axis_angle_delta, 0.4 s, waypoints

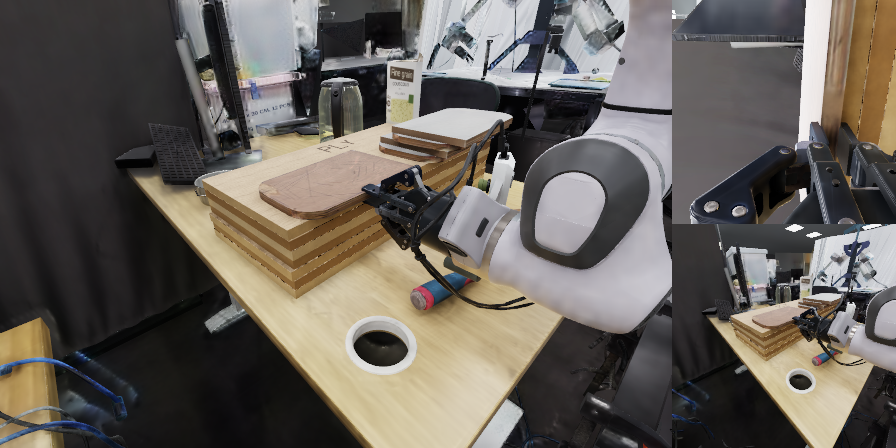R 510 189 135, 100 6 -1, -1 -3 -100, 15. Camera 164 513 357, 70 -51 -50, -61 -79 -4

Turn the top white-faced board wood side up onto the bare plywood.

position: 0.5 0.7 -0.1; rotation: 0.87 -0.11 0.49 2.1; gripper: 0.0
